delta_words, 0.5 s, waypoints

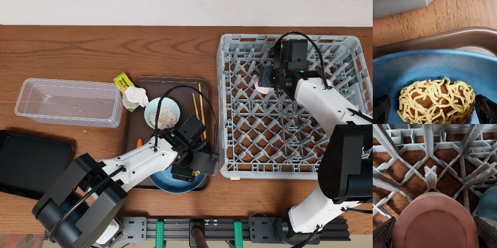R 284 696 417, 5 82 57, 100 -1 -8, 63. L 24 770 128, 33 94 -8, -25 0 -97, 73. Camera 792, 0 94 33, 100 0 0

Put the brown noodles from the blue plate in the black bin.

R left 2 down 3 tipaway 0 open 15 L right 2 down 5 near 1 tipnear 1 close 17
